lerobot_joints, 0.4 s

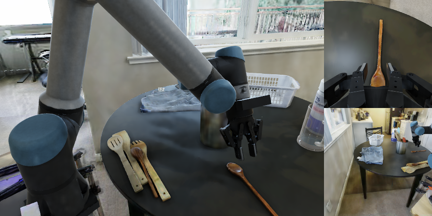R joints -220 -72 119 -143 -116 76, 418 -322 95, -21 -40 -89, -89 46 0, 36. Camera -118 -486 506, 66 60 -45, 67 -75 -3
{"j1.pos": -220.4, "j2.pos": -71.6, "j3.pos": 118.5, "j4.pos": -143.3, "j5.pos": -115.9, "j6.pos": 75.7, "grip.pos": 43}

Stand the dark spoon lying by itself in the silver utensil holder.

{"j1.pos": -222.6, "j2.pos": -65.6, "j3.pos": 120.4, "j4.pos": -151.0, "j5.pos": -116.0, "j6.pos": 75.8, "grip.pos": 42}
